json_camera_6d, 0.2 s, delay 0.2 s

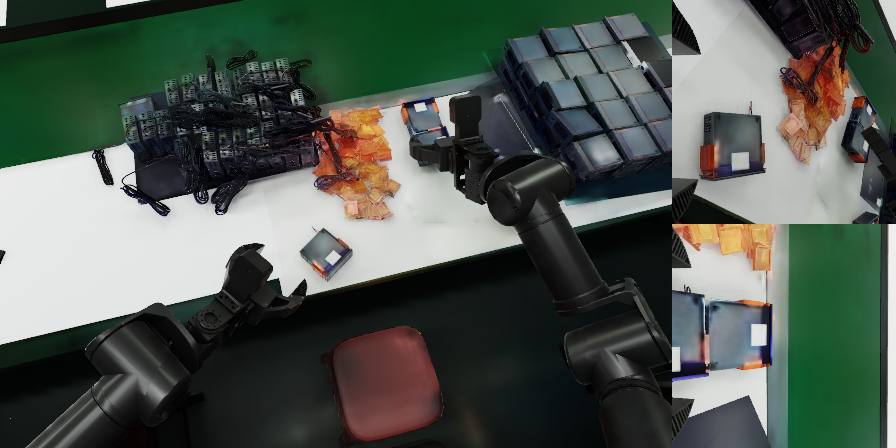R 214 -197 983, -18 -47 86, 97 -22 9, 94. L -94 73 838, 44 -38 82, 77 62 -12, 94. Camera 885, 0 -38 -92
{"right": {"position": [0.214, -0.197, 0.983], "rotation": [-0.151, -0.853, -0.499, 0.971, -0.222, 0.086], "gripper": 0.094}, "left": {"position": [-0.094, 0.073, 0.838], "rotation": [0.462, -0.683, -0.566, 0.773, 0.623, -0.122], "gripper": 0.094}}

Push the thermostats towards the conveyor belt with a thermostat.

{"right": {"position": [0.214, -0.197, 0.983], "rotation": [-0.150, -0.854, -0.498, 0.972, -0.221, 0.086], "gripper": 0.094}, "left": {"position": [-0.170, 0.132, 0.787], "rotation": [0.312, -0.771, -0.555, 0.897, 0.431, -0.094], "gripper": 0.094}}
